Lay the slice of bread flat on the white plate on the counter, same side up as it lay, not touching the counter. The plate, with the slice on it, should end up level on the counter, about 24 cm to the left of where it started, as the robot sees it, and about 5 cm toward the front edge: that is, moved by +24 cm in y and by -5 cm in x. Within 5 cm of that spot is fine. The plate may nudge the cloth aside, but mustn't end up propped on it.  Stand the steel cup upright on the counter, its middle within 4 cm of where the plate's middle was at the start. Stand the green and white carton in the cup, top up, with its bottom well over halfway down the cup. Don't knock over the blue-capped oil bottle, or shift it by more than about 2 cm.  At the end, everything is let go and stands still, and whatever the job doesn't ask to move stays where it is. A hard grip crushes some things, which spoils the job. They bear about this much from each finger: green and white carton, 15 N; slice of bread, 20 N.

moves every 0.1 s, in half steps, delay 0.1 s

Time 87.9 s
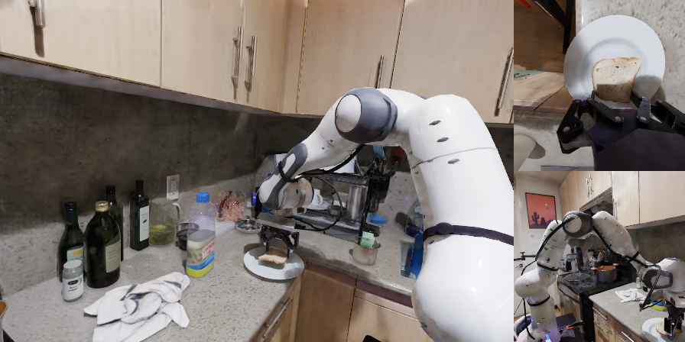C510 R531623474500600500409500542082e567493381

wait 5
R498510498
R496520498
R496528498
R496534498
R498532502
R496526506
R495518510504502500506
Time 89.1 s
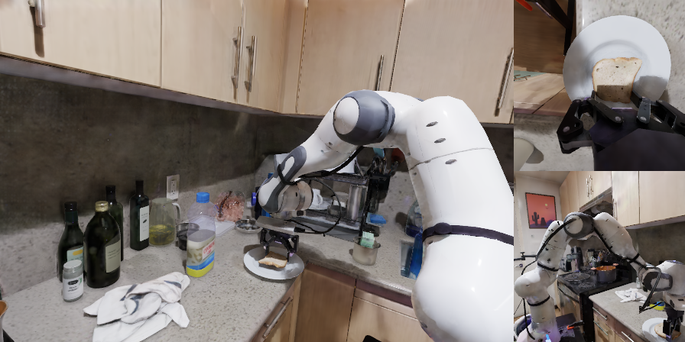C510 R531627473500600498409501542082e567494382

R495512510504502500506
R495508512506502500505
R495508512
R495508512
R495508508
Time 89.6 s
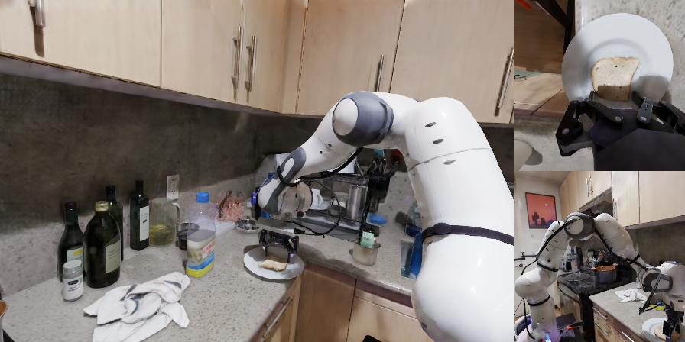C510 R530627473500600499409500542088e566495383

R498508504
R498504502
hold
hold
R502478500
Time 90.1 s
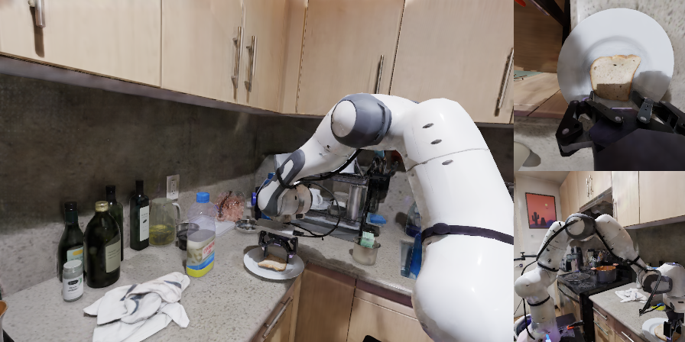C510 R530629474499600500410500543088e566495383

R506458502
R520454527
R535452548498502498500
R550462565
R557476578494502498500
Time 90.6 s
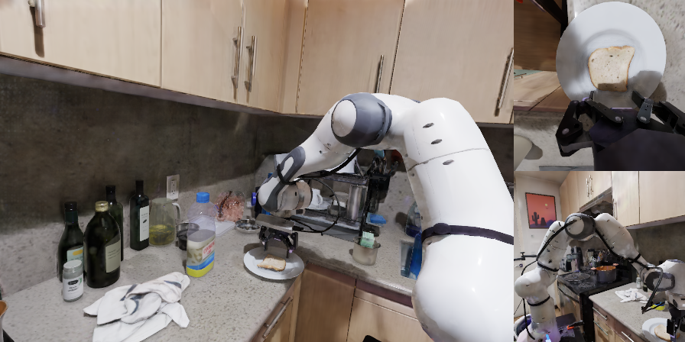C510 R532623480500600502411499545088e567496384

R557490584
R549516579494500500500
R539536573494498500500
R518552537494496502500
R501558508494494502500
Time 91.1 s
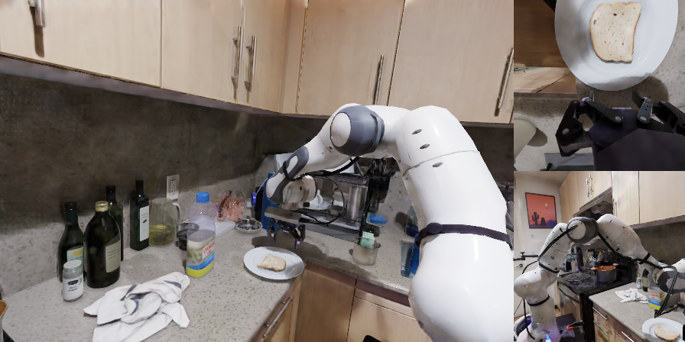C510 R540624493501600502412500548088e568501389

R484542475494494502500
R473522458496494504500
R462504437498496504500
R457494419
R456488401
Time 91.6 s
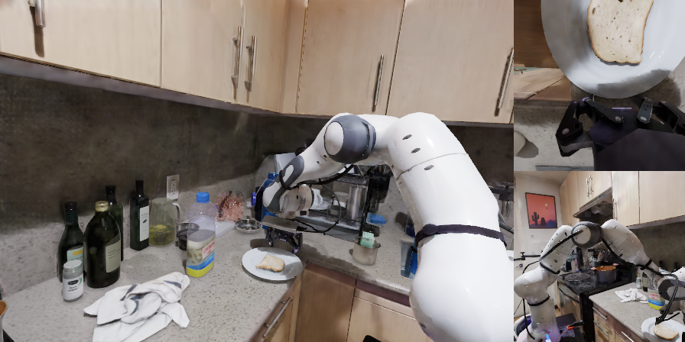C510 R537631490502600501411501546088e566504391

R457488387
R462488381
R464486379
R468486382
R470486382
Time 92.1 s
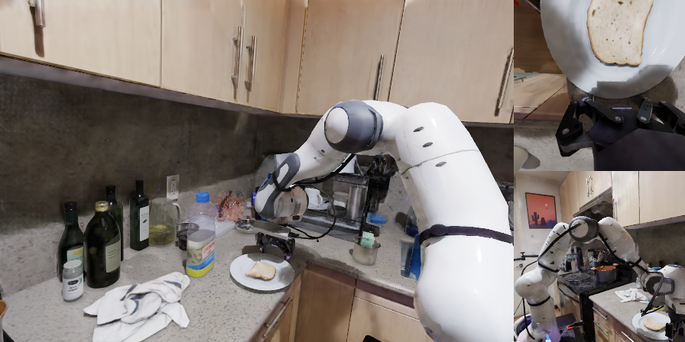C510 R526631473501600500411500546088e563497383

R469486384
R469486386
R469486386
R471486388
R483484415
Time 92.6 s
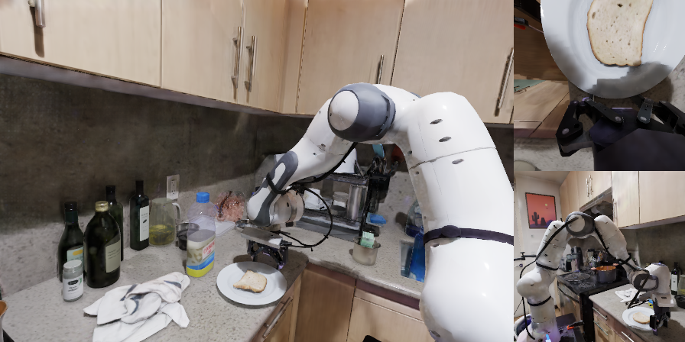C510 R519631458500600500411500546088e561492377

R489486423
R494484433
R496486438
R496484444
R497484450
